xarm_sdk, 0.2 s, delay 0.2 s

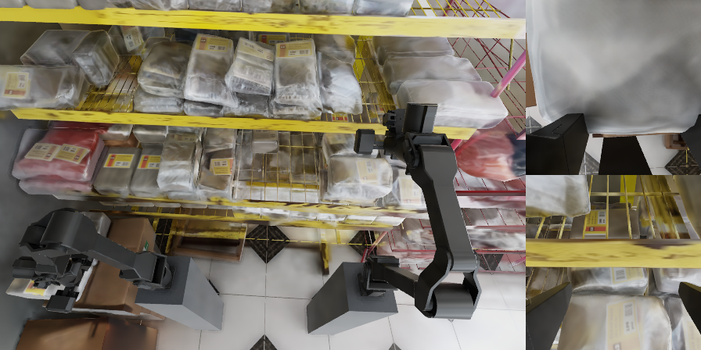R 326 -311 294, 79 -1 -62, -1 -100 -1, 86. L -7 601 -62, 1 28 -96, 100 -5 0, 57. Camera -191 0 867, 56 2 -83, 3 -100 0
right.set_servo_cartesian([325.9, -311.0, 294.2, -179.5, -51.8, -1.0])
right.set_gripper_position(850)
left.set_servo_cartesian([-6.7, 601.3, -62.0, 180.0, -16.5, 87.2])
left.set_gripper_position(559)

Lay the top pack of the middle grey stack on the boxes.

right.set_servo_cartesian([326.0, -311.0, 294.3, -179.6, -51.8, -1.0])
left.set_servo_cartesian([-9.6, 609.0, -82.9, 180.1, -16.7, 90.6])
left.set_gripper_position(162)
